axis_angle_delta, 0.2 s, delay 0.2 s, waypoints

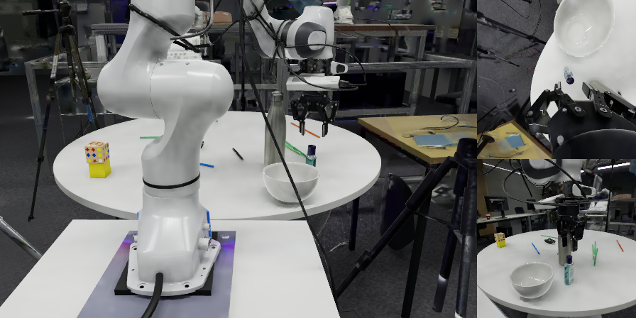R 397 -353 157, 0 -4 -100, 37 93 -4, 56. Camera -728 -139 478, 94 1 -34, 1 -100 0

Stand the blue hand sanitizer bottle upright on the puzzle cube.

position: 0.1 0.2 -0.1; rotation: 0.88 -0.09 0.47 2.2; gripper: 5.6
